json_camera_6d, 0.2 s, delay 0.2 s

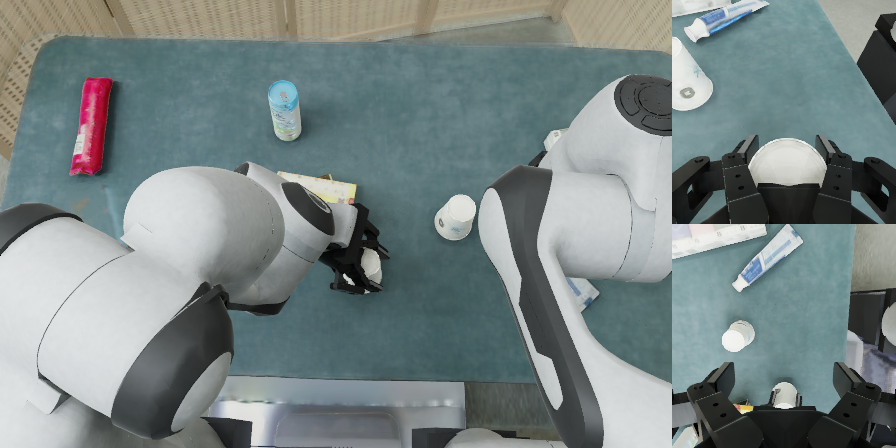R 264 4 819, -2 32 95, -5 94 -32, 85. L 73 80 1051, 66 42 62, -25 90 -35, 51. Camera 1100, 1 -33 -94
{"right": {"position": [0.264, 0.004, 0.819], "rotation": [0.998, 0.057, 0.000, -0.054, 0.944, -0.325], "gripper": 0.085}, "left": {"position": [0.073, 0.080, 1.051], "rotation": [0.704, -0.076, -0.706, -0.253, 0.902, -0.349], "gripper": 0.051}}

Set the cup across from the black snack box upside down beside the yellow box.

{"right": {"position": [0.264, 0.004, 0.819], "rotation": [0.998, 0.057, 0.000, -0.054, 0.944, -0.325], "gripper": 0.085}, "left": {"position": [0.064, 0.089, 1.062], "rotation": [0.691, -0.078, -0.718, -0.236, 0.915, -0.326], "gripper": 0.051}}
